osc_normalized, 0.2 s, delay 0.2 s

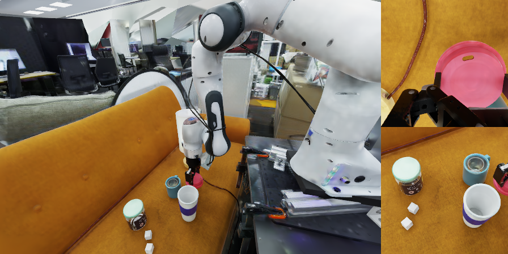R 424 -128 110, -2 0 -100, 20 98 0, 77. Camera 279 424 732, 24 -85 -48, -97 -25 -4

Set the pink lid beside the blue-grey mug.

[0.000, -0.002, -0.043, 0.007, -0.006, -0.011, -0.46]
